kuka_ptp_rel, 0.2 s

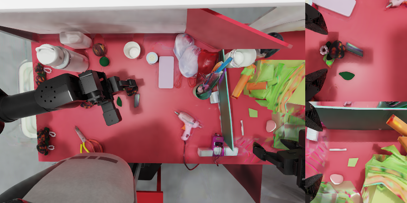R joints -19 -129 88 -116 -83 3 17, 81 -601 175, 15 2 -99, 12 -99 0, 91. L joints -43 28 -79 -109 -41 8 -81, 275 -50 82, -8 -19 -98, -34 93 -16, 77. Camera 296 -203 848, -10 4 -99, -1 -100 -4

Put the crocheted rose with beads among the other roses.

R: PTP_REL {A1 0.04, A2 -0.72, A3 -0.37, A4 -0.41, A5 -0.16, A6 0.26, A7 0.34}
R: GRIP(92.0)
L: PTP_REL {A1 -0.04, A2 -0.42, A3 -0.04, A4 0.45, A5 -0.06, A6 -0.06, A7 0.06}
L: GRIP(76.1)
